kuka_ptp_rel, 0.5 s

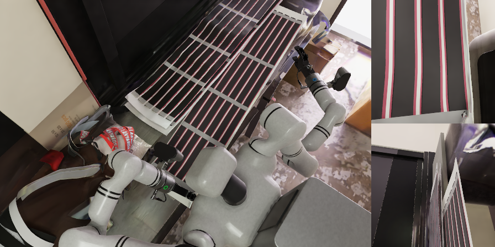R joints -33 121 -8 -88 -83 -61 193, 83 -687 324, 73 -66 -15, -21 -2 -98, 54. L joints -68 -85 118 103 65 96 -180, 98 36 283, -52 -24 -82, -84 0 54, 9. Camera 11 203 1242, 25 -35 -90, -81 -58 0

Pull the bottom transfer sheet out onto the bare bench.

R: PTP_REL {A1 6.64, A2 -6.67, A3 -0.71, A4 11.84, A5 -1.78, A6 5.37, A7 -5.22}
R: GRIP(53.3)
L: GRIP(0.0)
